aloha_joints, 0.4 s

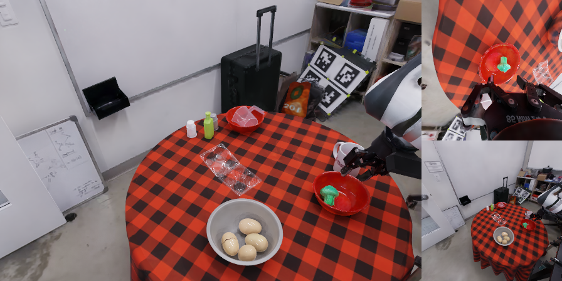R joints -67 40 41 -140 50 188 -43, 448 -198 118, 36 15 -92, 62 70 36, 67. Camera 288 468 721, 60 -50 -63, -67 -74 -4
[-1.174, 0.694, 0.714, -2.445, 0.876, 3.274, -0.757, 0.76]

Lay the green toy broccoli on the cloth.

[-1.347, 0.799, 0.870, -2.487, 0.859, 3.387, -0.797, 0.76]
